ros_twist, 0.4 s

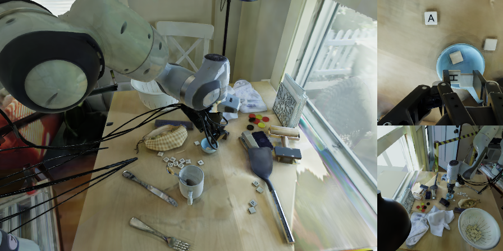R 688 114 70, 2 0 -100, 2 100 0, 35. Camera 322 -356 694, 36 64 -68, 86 -51 -2

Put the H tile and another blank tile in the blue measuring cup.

twist: {linear: {x: 0.001, y: 0.006, z: -0.029}, angular: {x: 0.00, y: 0.00, z: 0.00}}
gripper: {position: 0.000}
